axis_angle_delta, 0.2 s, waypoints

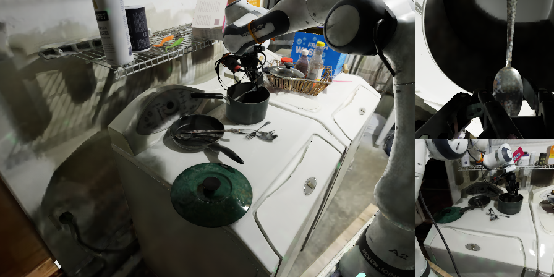R 652 -224 129, -14 -36 -92, 95 -33 -1, 36. Camera 14 523 541, 65 -49 -58, -60 -80 1

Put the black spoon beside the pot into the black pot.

position: -0.3 -0.3 -3.4; rotation: -0.36 -0.70 -0.62 0.7; gripper: 0.0
